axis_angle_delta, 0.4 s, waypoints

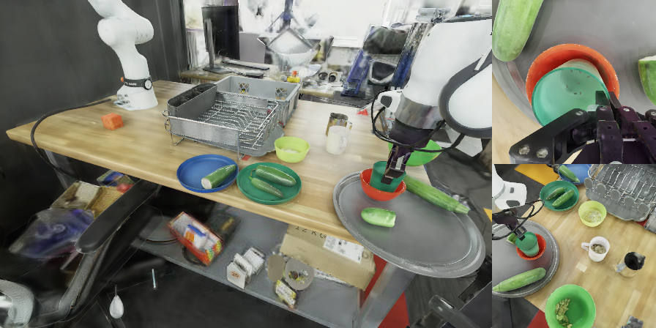R 429 -18 89, 7 -10 -99, -54 83 -13, 5. Camera 174 518 436, 74 -39 -55, -46 -89 2

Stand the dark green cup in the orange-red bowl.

position: 0.8 -0.2 -0.7; rotation: 0.25 0.97 0.06 0.4; gripper: 0.2
